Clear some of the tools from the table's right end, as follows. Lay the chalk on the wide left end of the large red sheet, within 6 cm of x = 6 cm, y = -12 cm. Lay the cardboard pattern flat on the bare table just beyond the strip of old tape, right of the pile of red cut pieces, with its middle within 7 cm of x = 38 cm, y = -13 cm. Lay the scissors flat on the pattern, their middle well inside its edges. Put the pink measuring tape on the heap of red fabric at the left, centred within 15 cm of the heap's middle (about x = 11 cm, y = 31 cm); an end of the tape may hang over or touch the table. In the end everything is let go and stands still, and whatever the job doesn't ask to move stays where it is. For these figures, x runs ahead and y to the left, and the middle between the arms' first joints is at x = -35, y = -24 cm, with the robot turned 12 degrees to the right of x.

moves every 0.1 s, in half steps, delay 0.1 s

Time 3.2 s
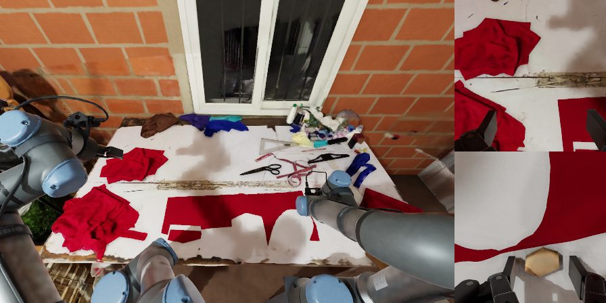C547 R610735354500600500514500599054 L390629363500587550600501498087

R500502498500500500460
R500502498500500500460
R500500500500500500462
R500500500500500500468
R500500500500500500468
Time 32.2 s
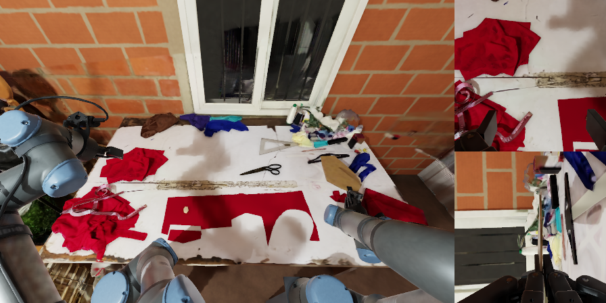C547 R644699372523510597498599490003 L390629363500587550600501498087

R386494603494490500497
R382492599494490500497
R377492591494490500497
R373492590496488500497
R369492584496488498497
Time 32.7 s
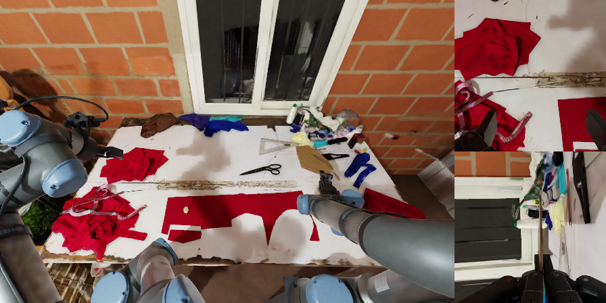C547 R617698395515515598499599485003 L390629363500587550600501498087

R366492578496488498497
R364492572496490498497
R362494570496490500497
R360494566496490500497
R360494564496488500497
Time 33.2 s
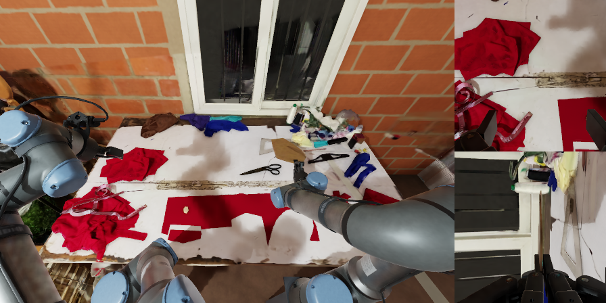C547 R587696413506518598501598482003 L390629363500587550600501498087

R357496559496488498497
R357498557496490500497
R355500553496490500497
R355502553496490500497
R352502545498490500497
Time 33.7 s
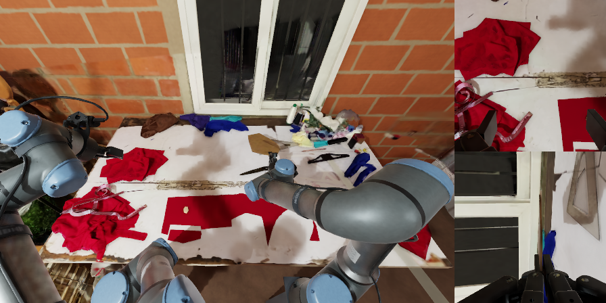C547 R554695426498520598502598480003 L390629363500587550600501498087

R350504539498490500497
R347506527498490500497
R347506523496490498497
R347508513496490498497
R346508509498490498497
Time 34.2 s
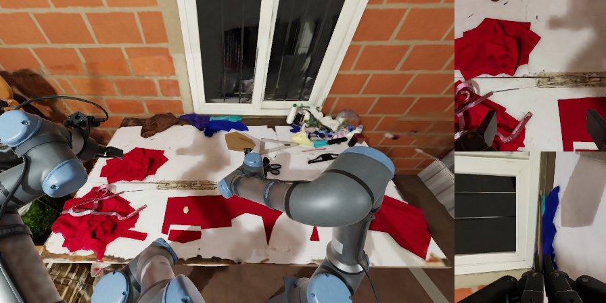C547 R520696434490523597504597478003 L390629363500587550600501498087

R346510499498490500497
R345510493498490500497
R347512483498490500497
R346512477498490498497
R350512469500492498497
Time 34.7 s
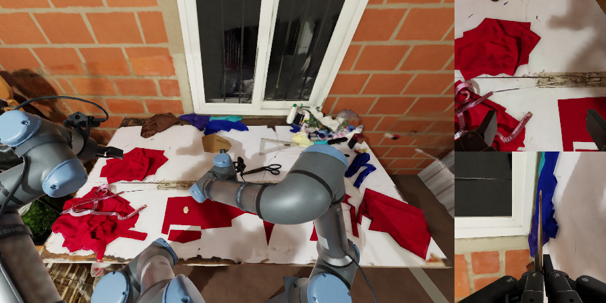C547 R485698433483524595507597477003 L390629363500587550600501498087

R350512465500492498497
R353516457500490498497
R353518453498490498497
R387552459500492498497
R420584469
